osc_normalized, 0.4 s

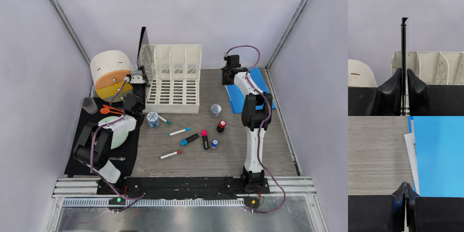R 578 -270 65, 62 -1 -78, 0 -100 1, 0. L 464 178 321, 90 -2 43, -3 -100 1, 7. Camera -160 8 963, 50 3 -87, 0 -100 -3

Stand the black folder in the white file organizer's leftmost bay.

[0.000, 0.000, 0.000, 0.000, 0.000, 0.000, 1.00, -0.002, -0.004, 0.002, -0.009, -0.007, -0.002, 1.00]
